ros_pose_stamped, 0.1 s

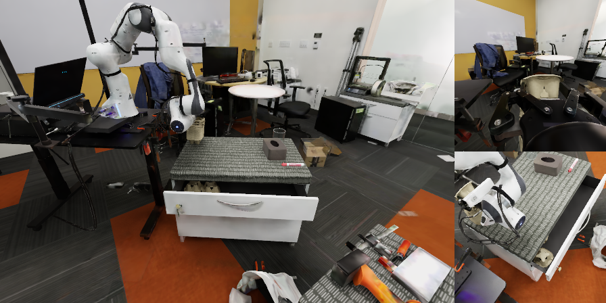R 402 147 222, -4 100 -5, 100 4 -6, 88. Camera 817 -1062 598, -15 87 -47, 99 17 0
pose: {position: {x: 0.4020, y: 0.1466, z: 0.2224}, orientation: {x: -0.516, y: -0.510, z: -0.462, w: 0.510}}
gripper: {position: 0.0882}

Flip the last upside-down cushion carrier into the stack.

pose: {position: {x: 0.3992, y: 0.1469, z: 0.2251}, orientation: {x: -0.513, y: -0.506, z: -0.464, w: 0.515}}
gripper: {position: 0.0881}
